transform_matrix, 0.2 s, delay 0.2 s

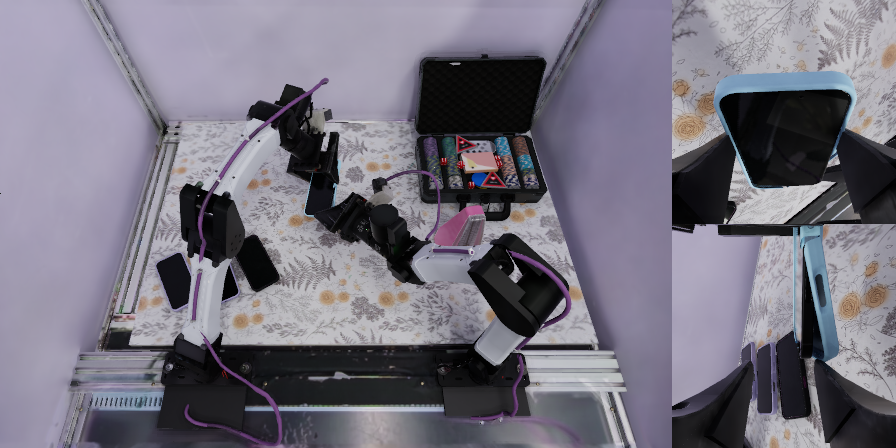R 318 41 150, 72 66 -23, 20 -51 -84, 47. L 428 51 157, 18 -50 -84, -33 -84 43, 75. Camera -171 6 965, 50 1 -87, 1 -100 -1
right matrix: 0.668 0.200 0.717 0.318 -0.555 -0.508 0.659 0.041 0.496 -0.838 -0.229 0.150; gripper: 0.047
left matrix: 0.926 -0.334 0.178 0.428 -0.205 -0.838 -0.505 0.051 0.318 0.431 -0.845 0.157; gripper: 0.075

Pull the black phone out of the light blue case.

right matrix: 0.666 0.195 0.720 0.319 -0.554 -0.517 0.652 0.040 0.500 -0.833 -0.237 0.149; gripper: 0.048
left matrix: 0.928 -0.331 0.170 0.427 -0.205 -0.837 -0.508 0.051 0.311 0.436 -0.845 0.158; gripper: 0.034
